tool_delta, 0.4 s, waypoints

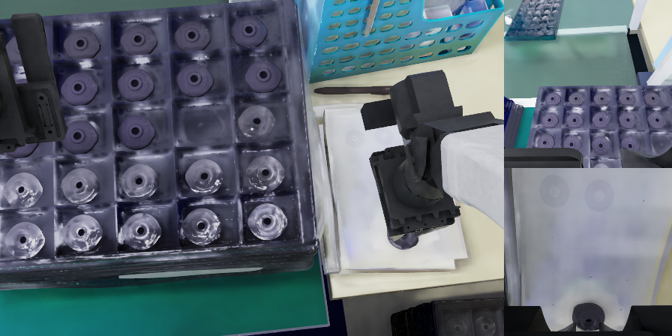R 196 788 150, -1 100 5, 98 0 19, 27. L -217 514 218, -9 64 76, 99 3 10, 72. Camera 848, 0 96 29, 100 0 0

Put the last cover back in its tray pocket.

R501501507499499500499 L500500500500500500500
